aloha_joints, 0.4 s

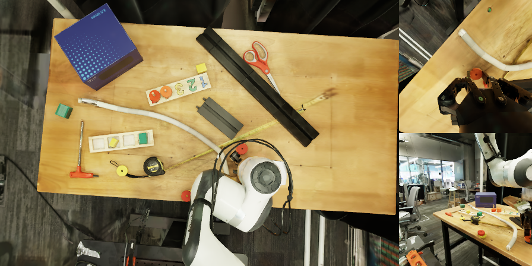R joints -20 20 -1 -127 1 148 18, 515 -201 23, 0 0 -100, 65 76 0, 35. Camera 547 -51 1023, 6 1 -100, 12 -99 0
[-0.349, 0.348, -0.023, -2.221, 0.010, 2.578, 0.312, 0.43]

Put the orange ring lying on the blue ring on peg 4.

[-0.343, 0.295, -0.023, -2.220, 0.009, 2.526, 0.320, 0.00]
